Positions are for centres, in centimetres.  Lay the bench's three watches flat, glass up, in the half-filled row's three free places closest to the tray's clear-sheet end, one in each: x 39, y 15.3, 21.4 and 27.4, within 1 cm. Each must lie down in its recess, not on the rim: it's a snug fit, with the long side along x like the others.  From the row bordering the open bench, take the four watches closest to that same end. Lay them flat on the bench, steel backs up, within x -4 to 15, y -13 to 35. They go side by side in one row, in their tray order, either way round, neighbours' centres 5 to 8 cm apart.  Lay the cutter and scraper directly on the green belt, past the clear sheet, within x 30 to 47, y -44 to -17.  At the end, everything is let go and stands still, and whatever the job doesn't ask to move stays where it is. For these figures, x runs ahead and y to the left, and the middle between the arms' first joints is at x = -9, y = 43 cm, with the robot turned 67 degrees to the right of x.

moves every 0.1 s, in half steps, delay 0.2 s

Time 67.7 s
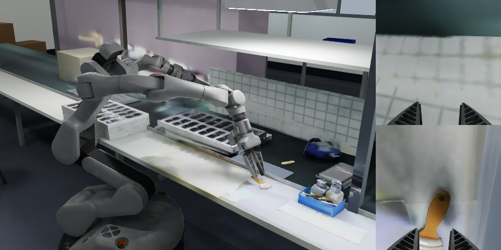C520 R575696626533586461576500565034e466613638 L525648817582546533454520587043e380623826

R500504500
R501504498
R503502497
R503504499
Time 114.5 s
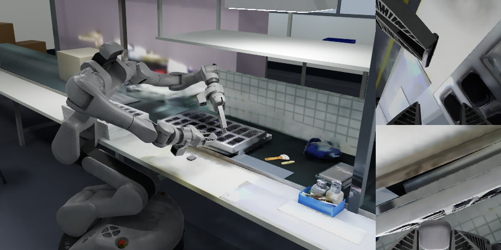C520 R525671671558539571438464570035e403602580 L541665682523566429514571570044e480627812

R485522504472490509500 L500506500521512470500e510470498
R485522504472490509500 L505500504521512468500
R485520504472490509500 L505502504521512468500
R487520505472490509500 L502506501520514467500
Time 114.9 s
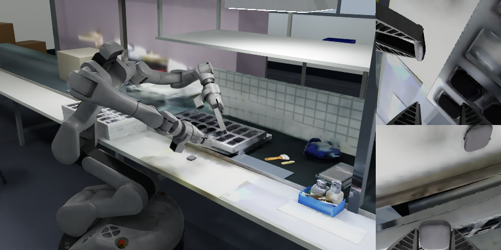C520 R522676671552554566436473572035e407594582 L541667682530570435531557576044e482624810

R487522505472488509500 L500506500521514468500e510480493
R487524505471488511500 L500508500521512468500e512478492
R488526501469490510500 L509496504520512465500
R489526499470492508500 L505504504521512468500
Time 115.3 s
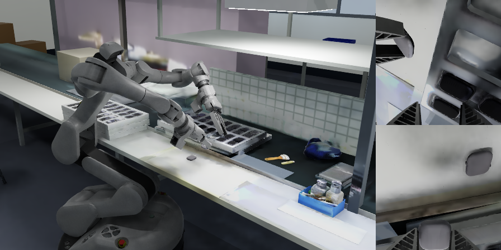C520 R519681672543570558433482572035e415584586 L541669681540571442549537579044e484622809

R489526499472492509500 L502506501521512470500
R489526499471490511500 L501504498521512470500e514486489
R491526500471490511500 L503504499521512468500e514482489
R491528500472490509500 L510492502518512466500
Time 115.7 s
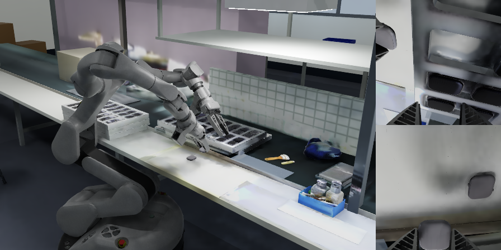C520 R517686673535583545429492570035e426575594 L540673681549571449561514578044e486621806

R491530500474492508500 L506496501519512469500
R494522499482494505500 L504502502513508482500
R494522499492496503500 L501496498503504493500e503482499
R493526501 L504496502e500476504
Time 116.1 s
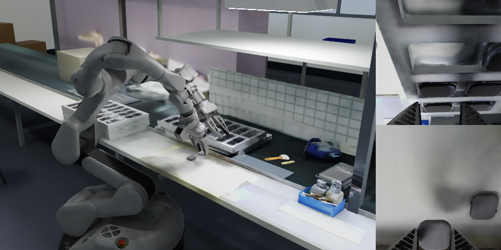C520 R516691673528591532426500567035e435570602 L540673682558566453568493573044e489619804

R492530503 L510486502
R492534503 L508490502
R492534503 L504496500
R492532503 L504498502e502480501
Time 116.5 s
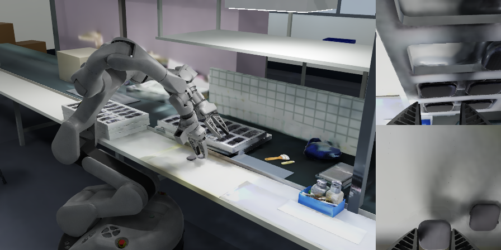C520 R515696674528591531426499567035e437572603 L541672682559566453568492573044e489617805

R495524502 L502504501e502478501
R496518500 L506496501
R498510499500500500514 L500508500
R498504499500500500513 L498512499
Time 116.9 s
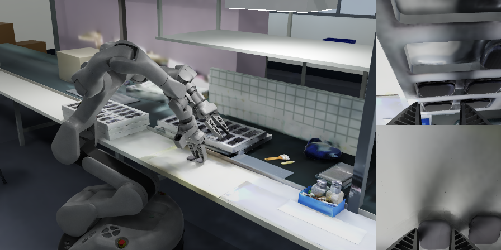C520 R514700674528591532426499567037e438574603 L542672682560565453567491573044e489616805

R498502499500500500508 L492514503
L488514508
R497492497 L490512507
R496480494 L496510505e498484504
